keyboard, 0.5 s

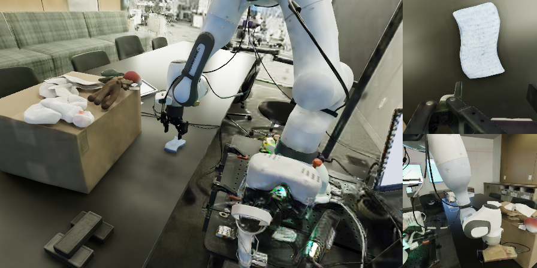R -49 570 863, 1 100 1, 81 0 -58, 80. Camera 666, 8 53 84, 99 -15 0

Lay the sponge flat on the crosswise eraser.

> d7 f27 w26
